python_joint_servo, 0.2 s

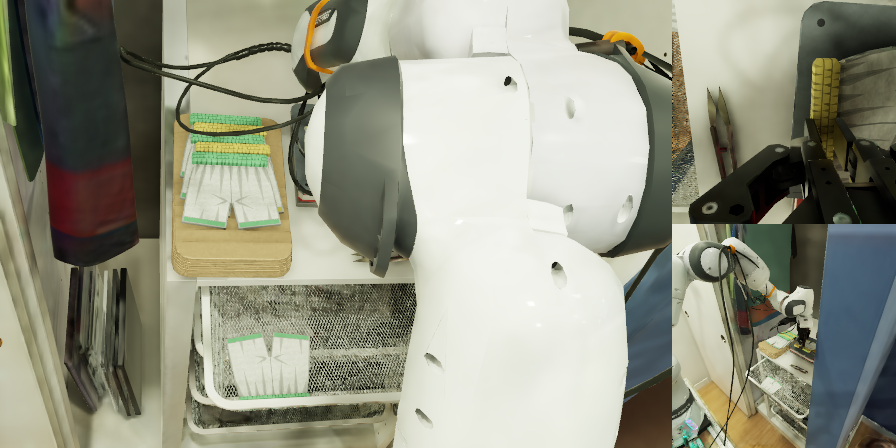R joints 6 33 -15 -106 10 137 74, 634 -84 83, -3 0 -100, 100 7 -3, 17. Camera -10 184 885, 55 -22 -81, -9 -98 20
arm.servo_j([0.113, 0.568, -0.264, -1.843, 0.172, 2.389, 1.286])
arm.gripper.move(0.017)

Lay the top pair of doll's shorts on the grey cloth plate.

arm.servo_j([0.111, 0.578, -0.251, -1.849, 0.184, 2.425, 1.268])
arm.gripper.move(0.000)
